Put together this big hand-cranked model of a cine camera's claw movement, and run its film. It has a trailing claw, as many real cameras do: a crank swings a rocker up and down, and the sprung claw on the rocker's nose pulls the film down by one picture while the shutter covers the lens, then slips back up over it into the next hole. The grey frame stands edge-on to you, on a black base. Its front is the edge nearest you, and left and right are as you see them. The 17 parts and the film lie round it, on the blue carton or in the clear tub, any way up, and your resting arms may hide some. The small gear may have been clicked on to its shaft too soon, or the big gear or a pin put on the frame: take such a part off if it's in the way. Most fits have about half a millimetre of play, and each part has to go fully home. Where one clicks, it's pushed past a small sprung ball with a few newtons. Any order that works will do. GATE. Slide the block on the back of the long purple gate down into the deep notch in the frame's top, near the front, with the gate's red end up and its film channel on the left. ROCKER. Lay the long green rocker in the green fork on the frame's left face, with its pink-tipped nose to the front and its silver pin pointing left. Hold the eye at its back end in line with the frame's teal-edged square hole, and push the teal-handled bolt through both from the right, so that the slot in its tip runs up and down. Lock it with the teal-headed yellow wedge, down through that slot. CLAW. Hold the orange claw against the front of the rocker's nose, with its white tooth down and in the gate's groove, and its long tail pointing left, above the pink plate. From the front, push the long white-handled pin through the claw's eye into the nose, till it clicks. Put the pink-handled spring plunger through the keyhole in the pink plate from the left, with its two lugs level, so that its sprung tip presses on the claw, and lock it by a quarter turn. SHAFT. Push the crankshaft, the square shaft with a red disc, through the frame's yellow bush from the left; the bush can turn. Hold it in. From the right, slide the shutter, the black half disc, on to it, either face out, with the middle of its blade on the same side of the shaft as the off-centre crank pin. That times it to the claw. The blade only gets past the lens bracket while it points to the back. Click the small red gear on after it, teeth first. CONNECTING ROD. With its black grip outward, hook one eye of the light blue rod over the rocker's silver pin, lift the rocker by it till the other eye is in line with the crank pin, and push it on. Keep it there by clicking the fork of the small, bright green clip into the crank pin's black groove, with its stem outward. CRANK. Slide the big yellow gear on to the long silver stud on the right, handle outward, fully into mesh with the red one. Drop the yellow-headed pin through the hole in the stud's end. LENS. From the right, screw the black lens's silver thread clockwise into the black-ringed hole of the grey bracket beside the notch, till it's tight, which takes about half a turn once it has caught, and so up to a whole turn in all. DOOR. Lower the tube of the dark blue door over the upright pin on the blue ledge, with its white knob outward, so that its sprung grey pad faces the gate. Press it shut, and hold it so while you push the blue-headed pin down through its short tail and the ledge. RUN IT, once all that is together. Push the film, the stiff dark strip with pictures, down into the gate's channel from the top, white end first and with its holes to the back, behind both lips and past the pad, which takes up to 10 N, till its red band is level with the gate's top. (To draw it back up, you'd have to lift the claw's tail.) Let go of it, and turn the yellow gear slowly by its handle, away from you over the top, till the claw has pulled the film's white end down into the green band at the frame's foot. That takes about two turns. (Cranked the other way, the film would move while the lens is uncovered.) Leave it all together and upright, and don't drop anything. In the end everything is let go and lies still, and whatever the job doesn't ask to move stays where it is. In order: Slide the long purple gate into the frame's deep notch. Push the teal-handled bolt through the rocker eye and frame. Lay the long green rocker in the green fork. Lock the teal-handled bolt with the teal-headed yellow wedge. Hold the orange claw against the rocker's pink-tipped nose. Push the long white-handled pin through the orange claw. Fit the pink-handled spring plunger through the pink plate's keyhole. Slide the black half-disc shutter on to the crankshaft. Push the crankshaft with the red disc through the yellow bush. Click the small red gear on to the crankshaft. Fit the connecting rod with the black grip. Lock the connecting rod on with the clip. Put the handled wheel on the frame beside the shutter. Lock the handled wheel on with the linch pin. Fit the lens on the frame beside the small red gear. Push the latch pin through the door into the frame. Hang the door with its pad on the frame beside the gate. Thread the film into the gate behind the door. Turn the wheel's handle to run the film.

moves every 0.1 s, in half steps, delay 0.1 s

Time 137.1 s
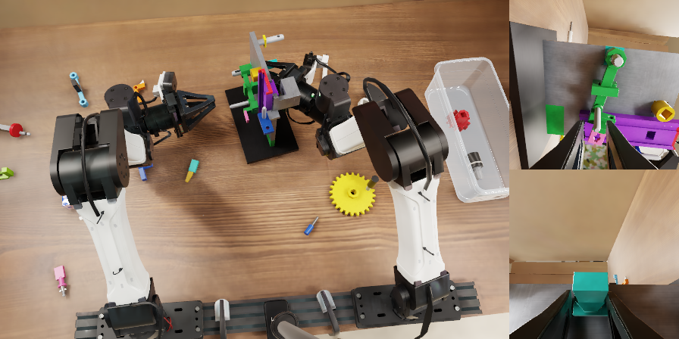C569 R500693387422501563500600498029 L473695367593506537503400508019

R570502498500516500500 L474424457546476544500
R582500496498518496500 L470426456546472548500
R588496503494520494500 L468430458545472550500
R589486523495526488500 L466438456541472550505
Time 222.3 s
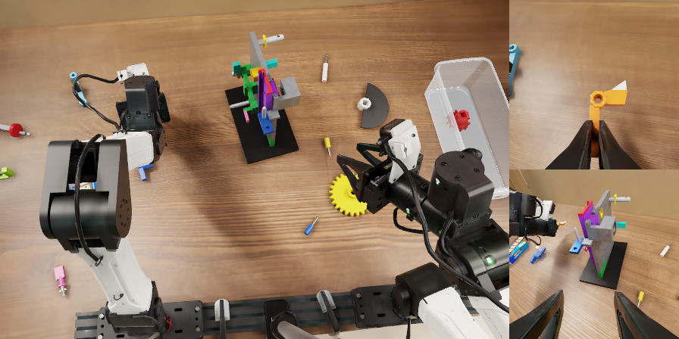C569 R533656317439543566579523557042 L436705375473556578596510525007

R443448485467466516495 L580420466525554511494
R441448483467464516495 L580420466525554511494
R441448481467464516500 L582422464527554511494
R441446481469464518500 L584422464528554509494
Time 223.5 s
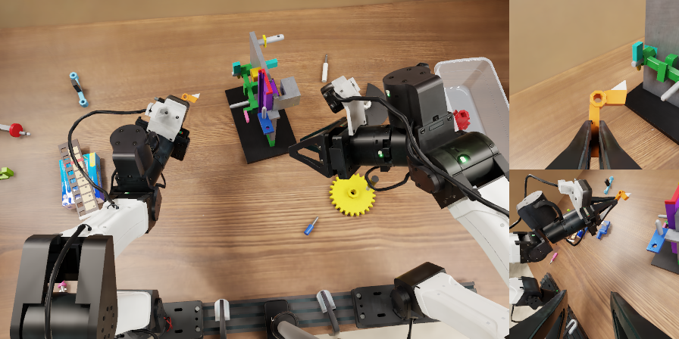C569 R513649316419554523555556562036 L464681353532525591589525462007

R492482494502496504500 L585426444532556510494
R492484496 L583428442532556510494
R496490496 L583428440532556510494
R498496498 L581430438530556510494
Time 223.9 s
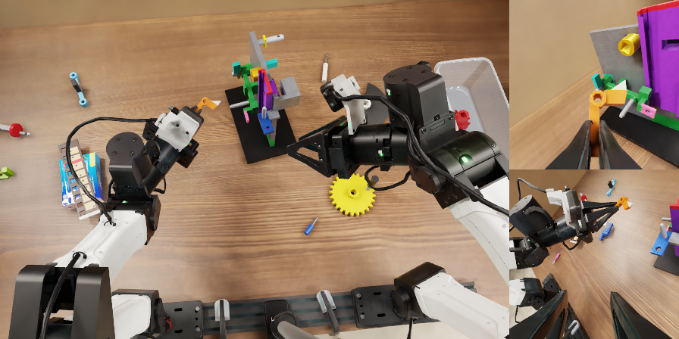C569 R512647316418552523553556563036 L474672346553515584576535446007

L579432436530556510493
L579432436530556510494
L577428436532556510493
L577420438534556510493
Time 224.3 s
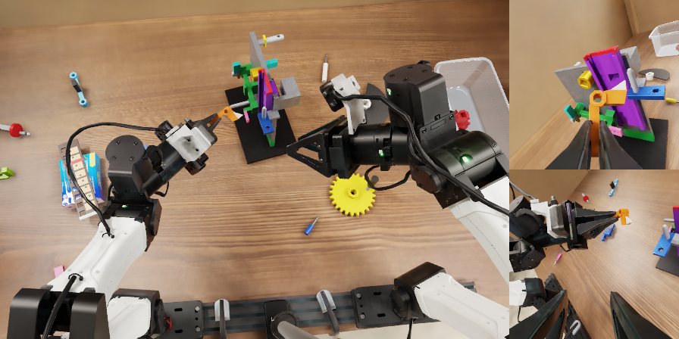C569 R512647315418552522553556564036 L484667337571511569559543432007

L575410440538556508494
L554418457532540506493
L548424456530538504493
L546428458528536503493
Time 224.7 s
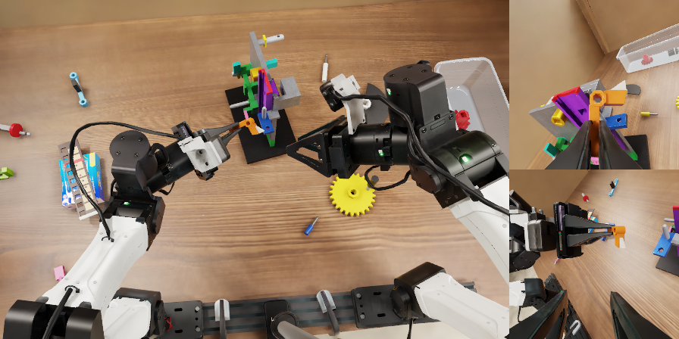C569 R512647315418552522553556564036 L492661330584507554543552426007

L546426460528536503494
L534436468524526501493
L530438471524522501494
L527442473522522501494
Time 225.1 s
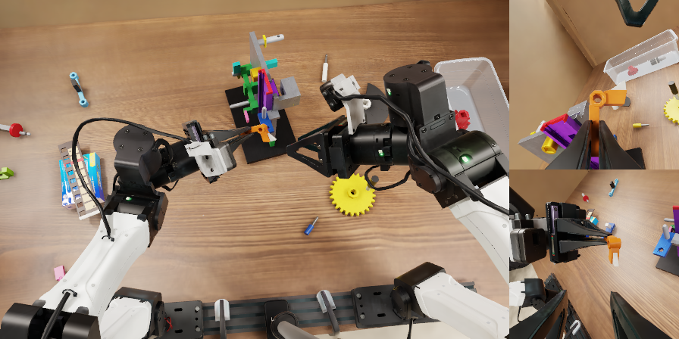C569 R512647315418552522553556564036 L496658326590506543532557425007

L527440473522522501494
L523442475520520499493
L521446477518518499494
L521446479518516499494
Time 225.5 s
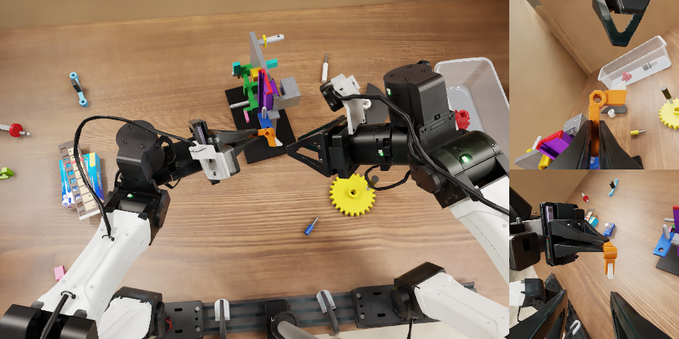C569 R512647315418552522553556564036 L499655324593505537526561425007

L521446479518516499494
L521446479518516499494
L515450483516514499494
L513454487514510499493
